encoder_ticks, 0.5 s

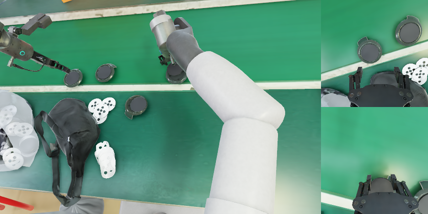R joints 83 10 -96 -46 113 56 -30, 629 -77 42, 35 6 -93, 34 -94 7, 44. L joints -115 47 130 -73 -112 60 -2, 541 336 129, 23 -7 -97, -29 -96 0, 72. Camera 147 -196 699, 39 20 -90, 10 -98 -17
2992,2162,951,1526,3338,2683,1711,44,743,2586,3532,1220,775,2731,2029,72

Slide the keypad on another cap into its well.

3011,2217,905,1424,3416,2641,1663,44,743,2586,3532,1220,775,2731,2029,72
